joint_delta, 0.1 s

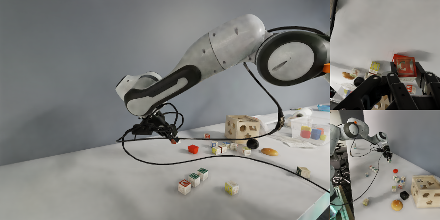R joints 32 43 -17 -72 -21 87 108, 627 90 101, -23 -62 -75, 96 -4 -27, 30. Camera 142 590 372, 73 -66 -19, -67 -74 1

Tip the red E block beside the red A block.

R459474574509581432276470
